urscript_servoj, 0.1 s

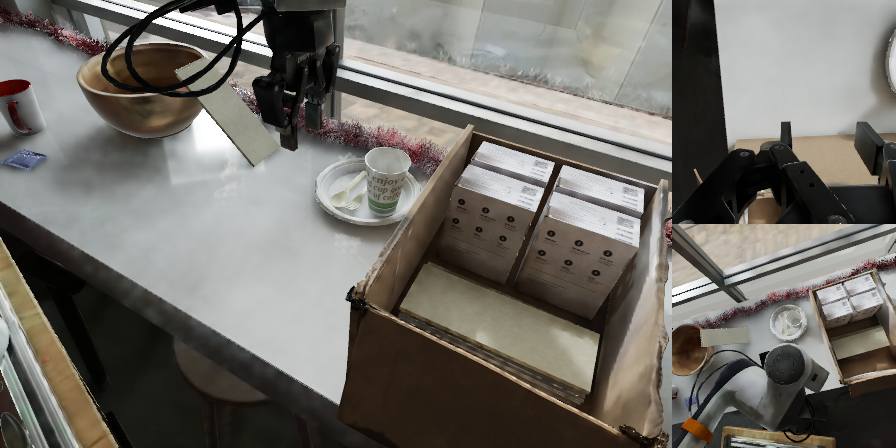R joints -59 -12 39 -137 9 129 50, 452 -152 300, 0 1 -100, 96 27 0, 51. Camera 134 -542 603, 52 53 -68, 73 -69 2
servoj([-1.0262, -0.2120, 0.6858, -2.3894, 0.1647, 2.2476, 0.8702])
rq_move(107)

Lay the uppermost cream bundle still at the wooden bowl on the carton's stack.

servoj([-1.0271, -0.2086, 0.6858, -2.3865, 0.1620, 2.2476, 0.8715])
rq_move(1)
